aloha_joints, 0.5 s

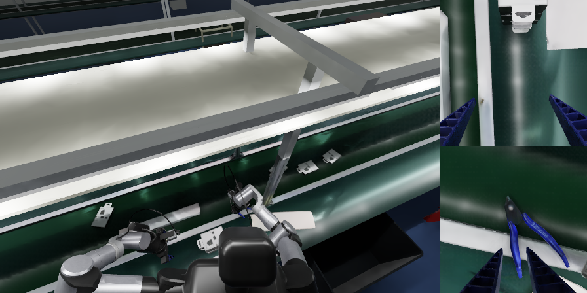R joints -57 -17 33 -65 -38 87 -87, 459 -72 43, 16 12 -98, 59 -81 0, 34. L joints -38 118 -69 -130 117 27 153, 224 313 156, 14 -39 -91, -94 -34 0, 103. Camera -50 38 1284, 65 0 -76, -2 -100 -2
[-0.657, 2.055, -1.211, -2.276, 2.037, 0.480, 2.665, 0.99, -1.001, -0.294, 0.584, -1.139, -0.669, 1.515, -1.518, 0.33]

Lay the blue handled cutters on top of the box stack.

[-0.658, 2.056, -1.211, -2.276, 2.037, 0.480, 2.665, 1.00, -0.979, -0.280, 0.612, -1.080, -0.657, 1.445, -1.560, 0.33]
